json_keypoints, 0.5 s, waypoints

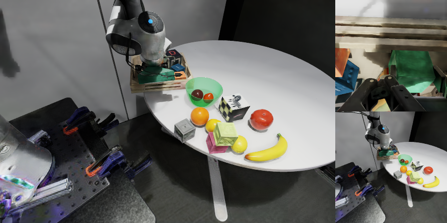R 546 164 57, 29 45 -84, -85 53 -1, 55. Camera 155 -388 493, 47 53 -71, 75 -66 0
{"arm": {"points": [510.5, 109.9, 157.9, 577.3, 144.3, 57.2, 514.2, 184.2, 56.7]}}

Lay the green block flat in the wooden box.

{"arm": {"points": [512.0, 106.4, 151.0, 562.8, 151.9, 50.7, 533.2, 170.3, 50.1]}}
